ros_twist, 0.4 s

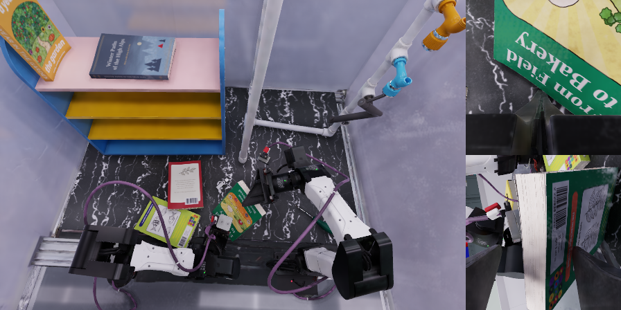R 167 -100 169, -14 92 -37, 22 -33 -92, 74. L 108 -10 19, 84 -22 -50, -28 -96 -5, 0. Camera -28 -41 903, 44 0 -90, 4 -100 2

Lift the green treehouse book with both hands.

right_twist: {linear: {x: 0.006, y: -0.006, z: -0.049}, angular: {x: -0.35, y: -0.22, z: 0.00}}
right_gripper: {position: 0.049}
left_twist: {linear: {x: 0.000, y: -0.002, z: 0.003}, angular: {x: -0.01, y: 0.00, z: 0.00}}
left_gripper: {position: 0.000}
